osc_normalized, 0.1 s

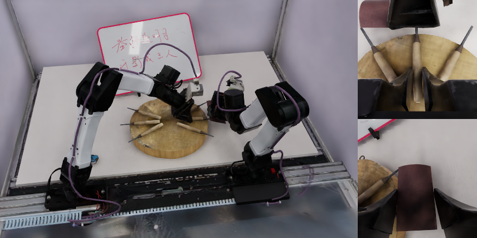R 307 -232 68, 93 7 -36, -5 -95 -32, 66. L 276 -119 64, -6 -77 -63, -100 7 2, 15. Camera -739 62 1041, 72 -10 -69, -13 -99 0

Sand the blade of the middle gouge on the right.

[-0.057, -0.015, -0.022, -0.013, 0.047, -0.015, -0.09, 0.000, 0.000, 0.000, 0.000, 0.000, 0.000, 1.00]
